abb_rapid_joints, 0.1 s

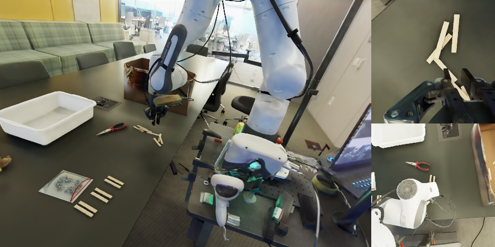R joints -1 29 -6 -137 2 165 22, 477 -64 95, -2 0 -100, 51 86 -1, 20. Camera 89 662 599, 25 -82 -51, -91 -38 16
MoveAbsJ [-1.4,29.3,-5.7,-136.6,2.1,165.0,22.3], vmax, fine, tool0;
g_MoveTo 20.3;

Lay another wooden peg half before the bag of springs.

MoveAbsJ [-0.5,32.4,-4.7,-137.6,3.5,169.9,24.3], vmax, fine, tool0;
g_MoveTo 20.1;
